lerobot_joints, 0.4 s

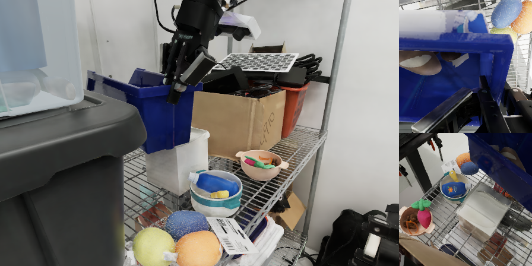R joints -38 30 43 -105 3 137 -87, 680 73 290, 15 37 -92, -99 13 -11, 17. Camera 350 344 380, 65 -67 -36, -73 -69 -1
{"j1.pos": -37.7, "j2.pos": 29.7, "j3.pos": 42.8, "j4.pos": -104.9, "j5.pos": 3.4, "j6.pos": 137.1, "j7.pos": -86.6, "grip.pos": 19}

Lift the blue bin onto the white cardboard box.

{"j1.pos": -27.3, "j2.pos": 24.2, "j3.pos": 32.0, "j4.pos": -110.6, "j5.pos": 1.2, "j6.pos": 150.4, "j7.pos": -54.2, "grip.pos": 0}
